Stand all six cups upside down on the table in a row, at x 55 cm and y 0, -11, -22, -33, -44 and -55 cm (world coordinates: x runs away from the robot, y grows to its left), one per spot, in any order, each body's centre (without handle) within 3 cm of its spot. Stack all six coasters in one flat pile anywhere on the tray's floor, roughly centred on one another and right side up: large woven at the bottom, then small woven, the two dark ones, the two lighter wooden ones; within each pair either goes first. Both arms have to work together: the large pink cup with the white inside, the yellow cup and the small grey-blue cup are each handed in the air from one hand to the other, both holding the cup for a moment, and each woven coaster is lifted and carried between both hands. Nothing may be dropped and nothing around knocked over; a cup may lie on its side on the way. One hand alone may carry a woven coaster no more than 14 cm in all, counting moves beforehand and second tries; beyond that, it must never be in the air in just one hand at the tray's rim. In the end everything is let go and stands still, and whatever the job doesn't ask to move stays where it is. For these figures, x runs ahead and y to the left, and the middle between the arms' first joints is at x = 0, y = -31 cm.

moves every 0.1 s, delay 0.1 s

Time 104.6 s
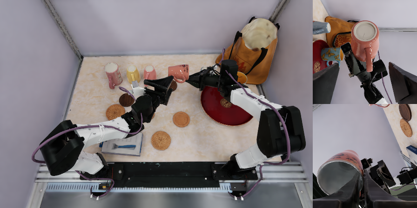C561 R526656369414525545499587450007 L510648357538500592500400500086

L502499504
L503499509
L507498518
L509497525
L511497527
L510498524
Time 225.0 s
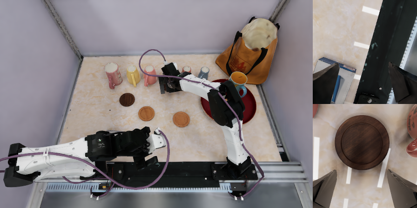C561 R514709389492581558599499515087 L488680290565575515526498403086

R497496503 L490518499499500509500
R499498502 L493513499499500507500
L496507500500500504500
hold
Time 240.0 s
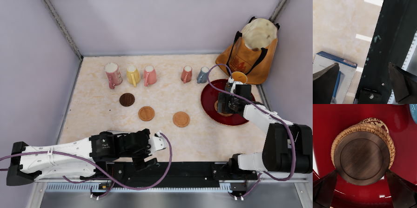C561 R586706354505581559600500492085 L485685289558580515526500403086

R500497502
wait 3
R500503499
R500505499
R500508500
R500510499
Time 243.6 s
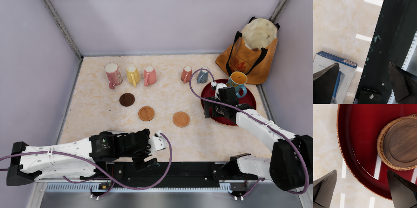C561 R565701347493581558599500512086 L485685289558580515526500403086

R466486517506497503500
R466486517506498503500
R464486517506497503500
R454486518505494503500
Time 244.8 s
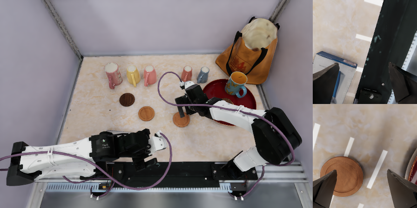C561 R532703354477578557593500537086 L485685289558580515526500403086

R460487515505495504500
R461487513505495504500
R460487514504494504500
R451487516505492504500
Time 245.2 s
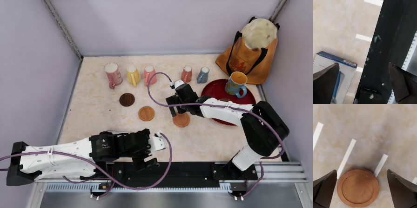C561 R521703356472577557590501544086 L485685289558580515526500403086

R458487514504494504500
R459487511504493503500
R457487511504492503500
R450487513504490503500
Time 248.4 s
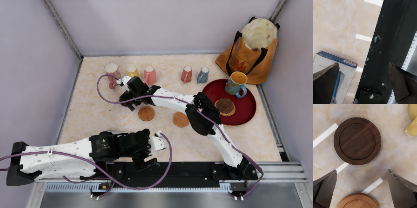C561 R459705369445570545563500578086 L485685289558580515526500403086

R498498498
R501502498
R501502499
hold
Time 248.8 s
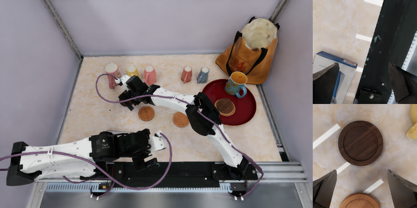C561 R458703368444570544562500579086 L485685289558580515526500403086

hold
R498505502
R495508503
R493509504501499500500
R492508504
R492504503
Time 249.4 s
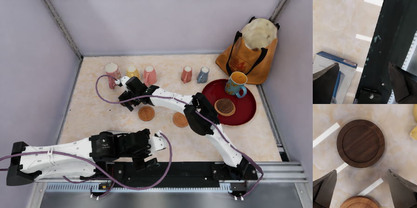C561 R458706369444571543562500579087 L485685289558580515526500403086

R492501504
R492500505
R493500505
R494499505
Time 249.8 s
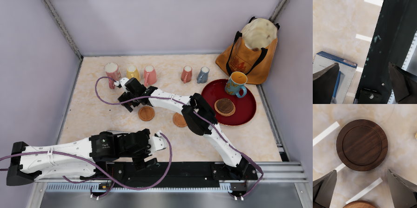C561 R457709369445571543561500579087 L485685289558580515526500403086

R495497504
R496495504
R496494504
R496494504
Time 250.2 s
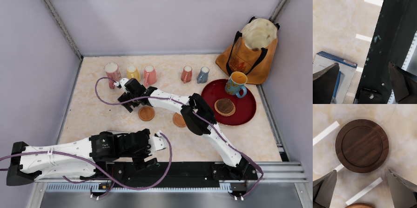C561 R456710369445572543561500579087 L485685289558580515526500403086

R496494504
R496495503
R497497503
R499498502
hold
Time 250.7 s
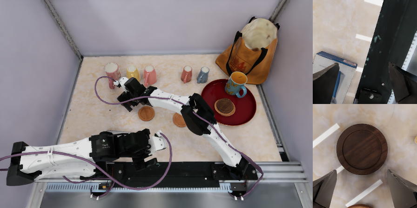C561 R455708370444570544561500579087 L485685289558580515526500403086

hold
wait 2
R500504500
R500507500
R499510500
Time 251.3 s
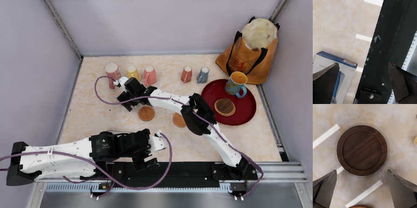C561 R455708370443570544561500579087 L485685289558580515526500403086

R499512500
R499512499
R499511499
R498508500
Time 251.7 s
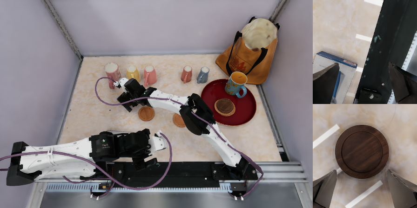C561 R455711370443570544561500579087 L485685289558580515526500403086

R497507501
R495505503
R494505504
R497505502
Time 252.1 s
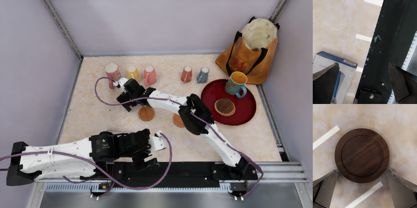C561 R453711372442568545561500579087 L485685289558580515526500403086

R499506500498500497500
R499506499497500497500
R500505499497500497500
R501506498497500497500
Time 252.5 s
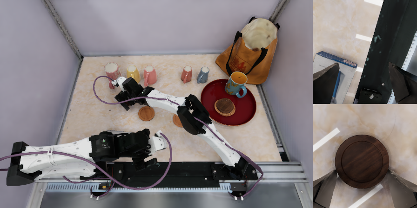C561 R450711374441567545561500579087 L485685289558580515526500403086

R502507497497500496500
R502507497497500497500
R503506496497500497500
R505506495497500497460
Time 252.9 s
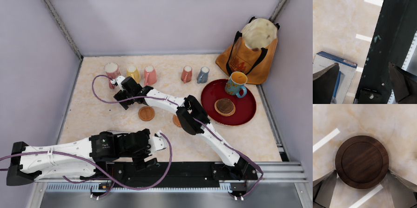C561 R449711374441567545561500579087 L485685289558580515526500403086

R505506495497500496460
R505506495497500496460
R505506495497500497460
R505506495498500497460
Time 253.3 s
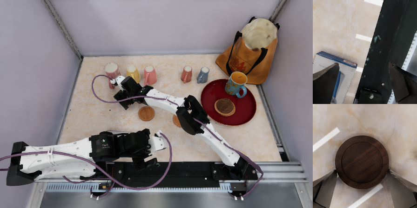C561 R449711374442568545561500579086 L485685289558580515526500403086

R504506495498500497490
R504506496498500498490
R504506496498500498490
R504506496498500498490
R504505496
R504505496
R504505496
R504505496
R504505496
R504505496
R504499497
R503494497
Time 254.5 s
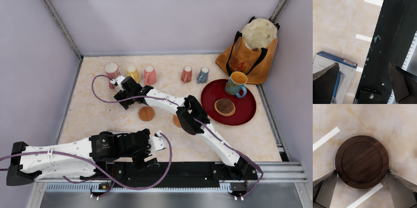C561 R450711374442568545561500579086 L485685289558580515526500403086

R503483497
R503473497
R508468498
R512463500501502501490
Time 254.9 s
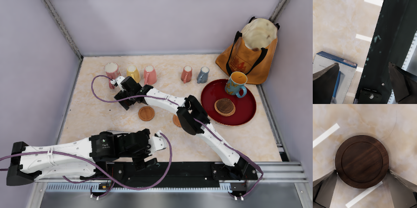C561 R451711372445572542561500579086 L485685289558580515526500403086

R522463501503504503490
R530463504504506505490
R536462509506509507490
R534461516509511510490
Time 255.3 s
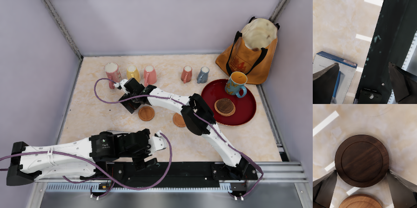C561 R461711365451579537561500580086 L485685289558580515526500403086

R531460523510512512490
R531460526511513513490
R530459527512513513490
R530458526513513513490
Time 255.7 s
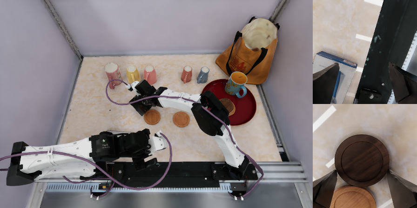C561 R476711362455581539566500575086 L485685289558580515526500403086

R516458527513510513490
R515457527513510513490
R517457528514511513490
R528459524513512512490
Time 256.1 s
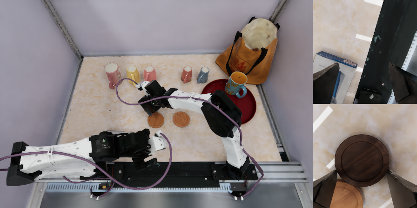C561 R487710360458581542570500571086 L485685289558580515526500403086

R519458527513511512490
R519457529514511513490
R519458528514511513490
R529463524513511511490
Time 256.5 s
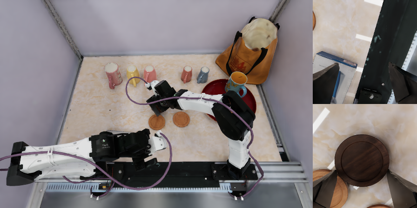C561 R497708360461580545575500566086 L485685289558580515526500403086

R519462526513510511490
R520461528514510511490
R521462527515510511490
R531466523514511510490
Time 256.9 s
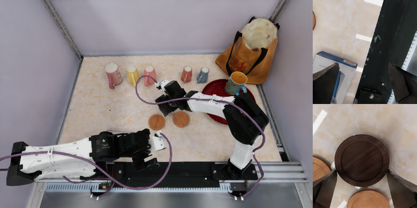C561 R509707358463580548579500561086 L485685289558580515526500403086

R521465525514510510490
R522464528514510510490
R522465527514510509490
R532468523513510508490
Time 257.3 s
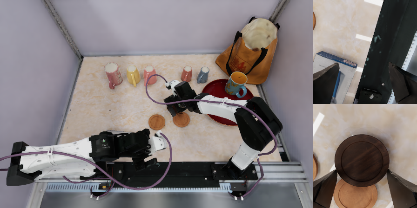C561 R520706357466579551583500555086 L485685289558580515526500403086

R523468524513509508490
R524468524514508508490
R525469522514508507490
R534472519513508506490
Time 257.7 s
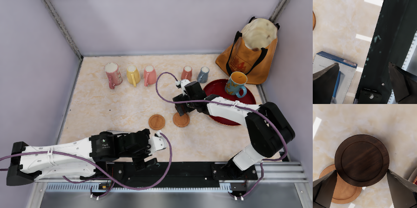C561 R531704356471579554588500548086 L485685289558580515526500403086

R525470523513507506490
R526470524513506506490
R527473520512505505490
R536476516511506505490
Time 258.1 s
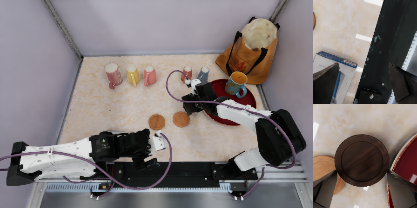C561 R542703356474578558591500541086 L485685289558580515526500403086

R528475518512505504490
R528475518512505503490
R529476516511504503490
R537477514511505503490
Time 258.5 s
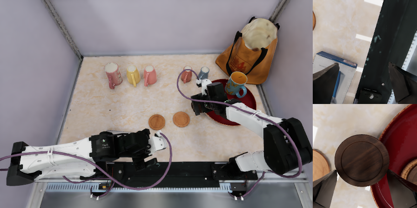C561 R552702355477577560594501535086 L485685289558580515526500403086

R531477516511505502490
R530477516511504502490
R531478515511504501490
R538479514510505501490
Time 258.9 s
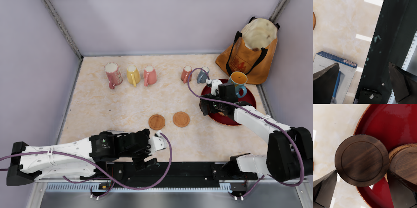C561 R562701354481576562596501529086 L485685289558580515526500403086

R545478513510507500490
R542477514511505500490
R533479514511503500490
R528483514510501500490
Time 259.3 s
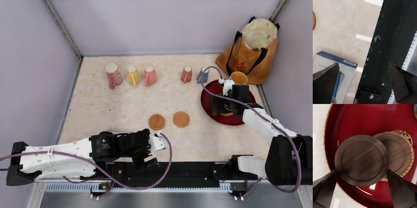C561 R576700352486576563598502519086 L485685289558580515526500403086

R524485514510500500490
R522486515510501499490
R517486516510500499490
R512488518511499498490
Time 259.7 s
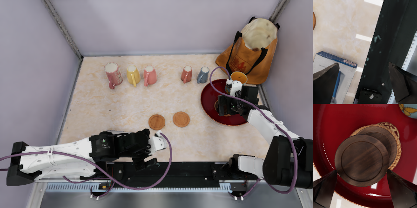C561 R583700351487576563599503516086 L485685289558580515526500403086

R510490519511499499490
R510492519511500498490
R511491522512500498490
R511489525512500498490
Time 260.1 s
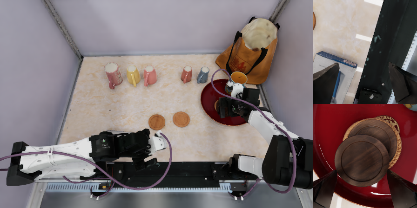C561 R584703349487577562599504516086 L485685289558580515526500403086

R511489526513500498490
R510489526513500498490
R508488525513500498490
R508486525512500498490
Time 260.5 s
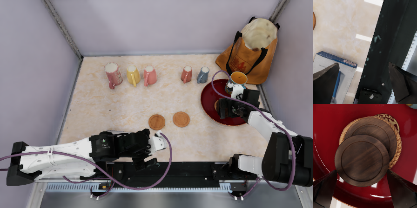C561 R585705349487577562599503516086 L485685289558580515526500403086

R507486523511500498490
R507486522511500498490
R507486521510500498490
R507486521510500498490
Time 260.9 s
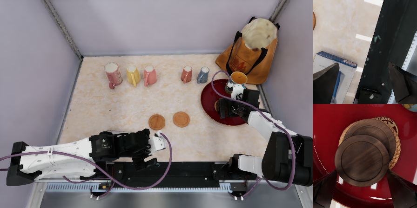C561 R585705350487576563599503517086 L485685289558580515526500403086

R507486520510500499490
R506487518509500499490
R504487516508500499490
R502489513506500499490
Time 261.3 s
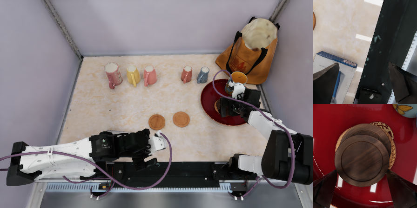C561 R587704353488574567599502516086 L485685289558580515526500403086

R501491509504500499490
R500493506
R500495504
R500496503
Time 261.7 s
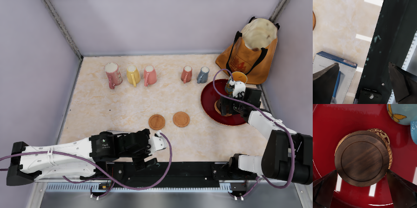C561 R587703355488571569599500516085 L485685289558580515526500403086

R500497502
R500499500
hold
hold
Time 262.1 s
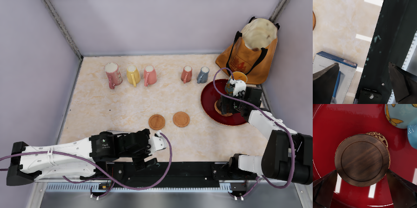C561 R587702356488570570599500516085 L485685289558580515526500403086

R500501498
R500501498
R500501498
R500501498
R500501498
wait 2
R500501498
hold
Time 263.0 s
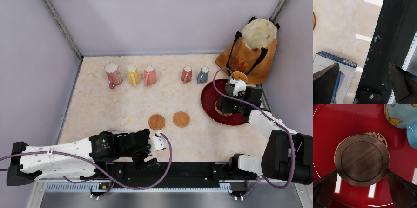C561 R588702356489570570599500516085 L485685289558580515526500403086

hold
hold
hold
R500502500
